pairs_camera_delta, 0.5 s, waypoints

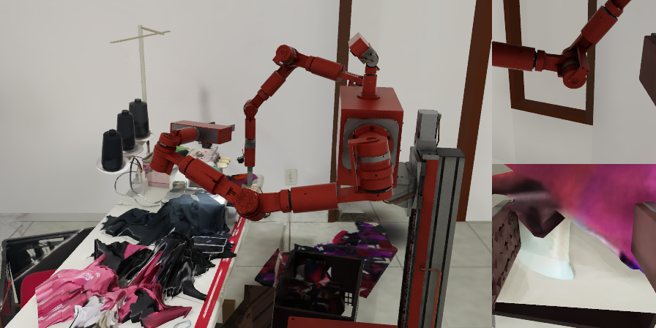R 17 70 2402, 0 94 34, 3 -34 94, 44. L -74 -115 1771, 43 -17 89, -90 -14 41, 62. Camera 904, 0 -94 -34

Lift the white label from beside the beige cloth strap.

R: position x=+0 y=-2 z=-1 rotation rx=+0.0 ry=+0.0 rz=+0.0 grip=-1 | L: position x=+0 y=-2 z=-1 rotation rx=+0.0 ry=-0.1 rz=+0.1 grip=-1
